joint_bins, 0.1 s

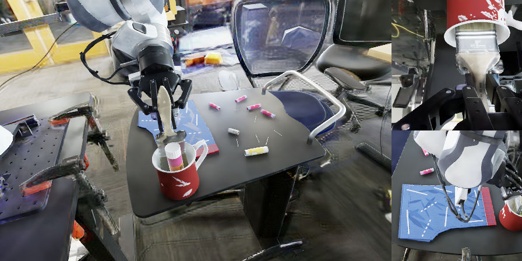R joints 19 26 -4 -139 -60 118 163, 383 -83 164, -10 -83 -54, 99 -12 -1, 21. Camera 355 -441 414, 18 77 -61, 95 -30 -9

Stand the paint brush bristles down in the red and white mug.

132 129 124 128 129 130 128 2
